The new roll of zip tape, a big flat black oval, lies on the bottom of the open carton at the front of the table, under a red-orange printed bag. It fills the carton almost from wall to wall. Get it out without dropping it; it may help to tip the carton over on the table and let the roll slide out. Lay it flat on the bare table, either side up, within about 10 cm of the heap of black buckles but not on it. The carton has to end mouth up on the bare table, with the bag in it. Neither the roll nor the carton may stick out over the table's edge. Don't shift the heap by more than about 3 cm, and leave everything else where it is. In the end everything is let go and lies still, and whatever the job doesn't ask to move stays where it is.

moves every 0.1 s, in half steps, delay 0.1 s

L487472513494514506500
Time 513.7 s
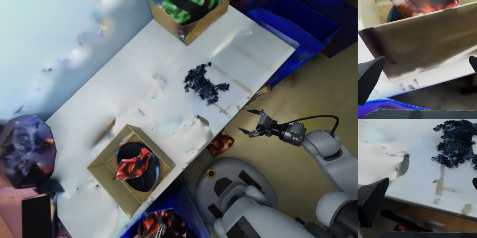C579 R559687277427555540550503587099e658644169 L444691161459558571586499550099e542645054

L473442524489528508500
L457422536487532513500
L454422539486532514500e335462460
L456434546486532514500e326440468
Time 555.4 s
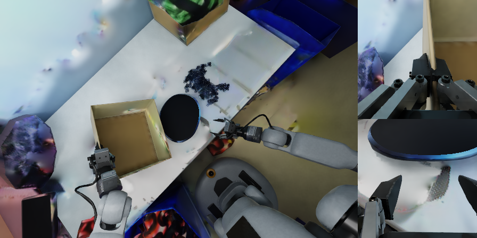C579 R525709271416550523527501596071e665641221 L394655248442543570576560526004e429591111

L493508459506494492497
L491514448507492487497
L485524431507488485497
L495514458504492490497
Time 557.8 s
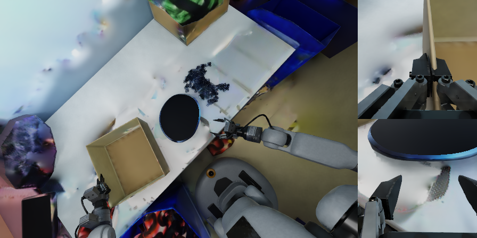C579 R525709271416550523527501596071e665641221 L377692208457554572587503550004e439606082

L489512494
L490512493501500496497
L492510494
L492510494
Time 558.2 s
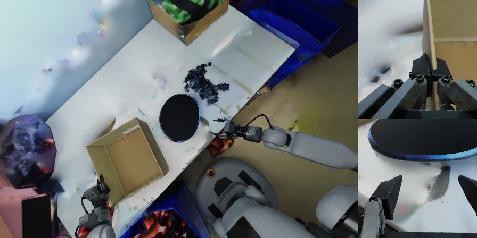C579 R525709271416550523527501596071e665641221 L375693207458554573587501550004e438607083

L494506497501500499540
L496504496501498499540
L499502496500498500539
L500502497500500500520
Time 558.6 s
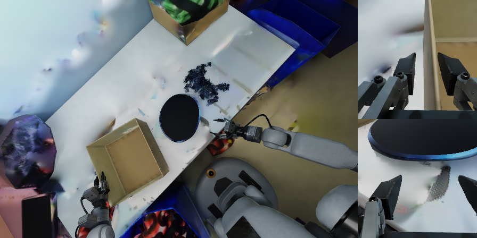C579 R525709271416550523527501596071e665641221 L374694207458553573586500550036e438607083

L501502499499500499508
L500502497
hold
hold
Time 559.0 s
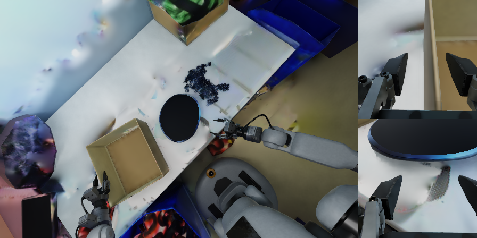C579 R525709271416550523527501596071e665641221 L374695207458554573586500550049e438607083

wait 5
L509458483
L516414468
L510402456501502501540
L508418453499506501540
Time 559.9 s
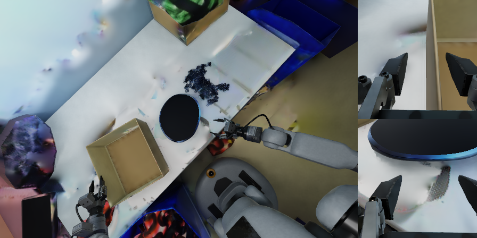C579 R525709271416550523527501596071e665641221 L376685201458555572586500551055e442605076

L499456459487514501538
L496478479477522503519
L490490484472524503509
L485492481472522503500
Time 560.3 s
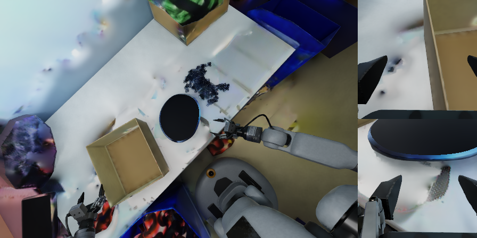C579 R525709271416550523527501596071e665641221 L377678194465562570591504542096e447604069

L479492476473522501500
L479496470473522501500
L475494466472520503500
L478496466472522503500
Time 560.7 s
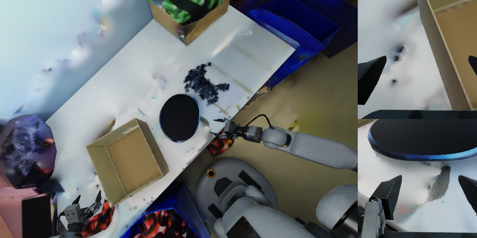C579 R525709271416550523527501596071e665641221 L375678188476575561597512523098e444602073

L479498467470522501500e478496532
L478500463470522501500e478494535
L481498466473522501500
L479498464473522501500
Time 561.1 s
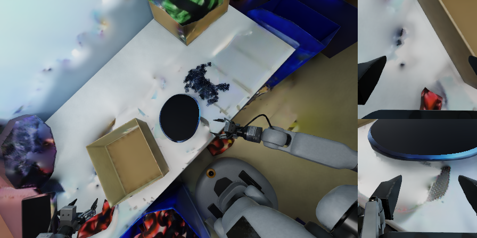C579 R525709271416550523527501596071e665641221 L372677180485588545599516500098e439600081

L481500469470522501500
L482500470470522501500
L485500473470522501500
L483500472470522501500
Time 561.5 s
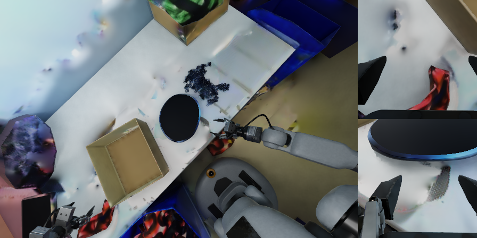C579 R525709271416550523527501596071e665641221 L369677173491596527597515480098e435596090

L485500476472524503500
L486502474472522503500
L488504473470522501500
L488502476470524501500
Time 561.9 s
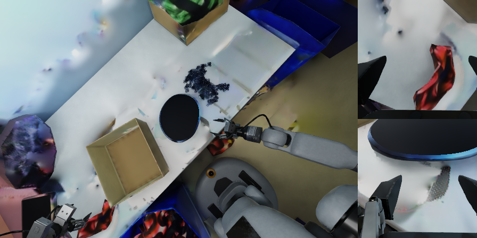C579 R525709271416550523527501596071e665641221 L367678168493599511593511464098e432592098

L488502476470522501500
L489504474470522501500
L483512460472522500500
L478520446472522500500e497482537
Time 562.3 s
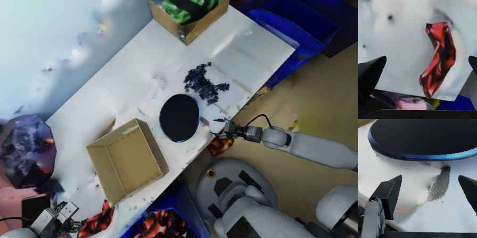C579 R525709271416550523527501596071e665641221 L364678162492599489584500445098e430589109

L475530435476516501500e498486524
L475532438480514503500
L479532439484512501500
L488526459489508500500
